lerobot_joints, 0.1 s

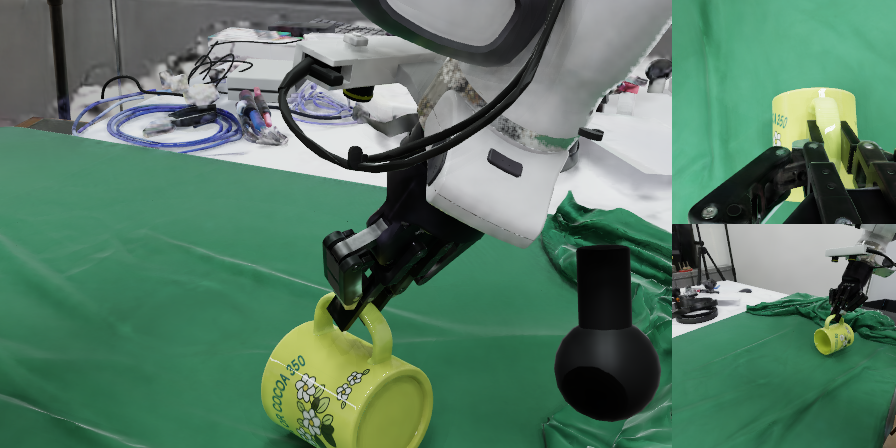R joints -4 18 -27 -135 51 126 44, 427 -142 116, 11 53 -84, 92 -38 -12, 18. Camera -152 -398 459, 83 39 -40, 42 -91 0
{"j1.pos": -3.8, "j2.pos": 18.4, "j3.pos": -27.0, "j4.pos": -135.5, "j5.pos": 51.2, "j6.pos": 126.4, "j7.pos": 44.1, "grip.pos": 20}

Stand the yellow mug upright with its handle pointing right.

{"j1.pos": -4.4, "j2.pos": 19.5, "j3.pos": -26.7, "j4.pos": -133.8, "j5.pos": 51.6, "j6.pos": 124.0, "j7.pos": 44.4, "grip.pos": 5}
